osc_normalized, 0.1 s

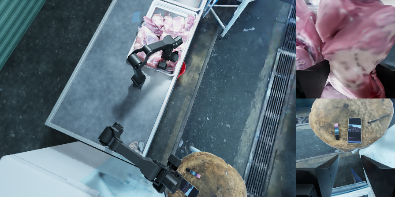R 412 -267 228, 55 -11 -83, -19 -98 0, 46. L 121 404 84, 0 -3 -100, 4 -100 3, 66. Camera 197 -86 1082, -8 18 -98, 92 39 0

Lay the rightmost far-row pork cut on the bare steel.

[0.000, 0.000, 0.000, 0.000, 0.000, 0.000, -0.08, 0.006, -0.001, 0.078, 0.000, 0.000, 0.000, 0.40]
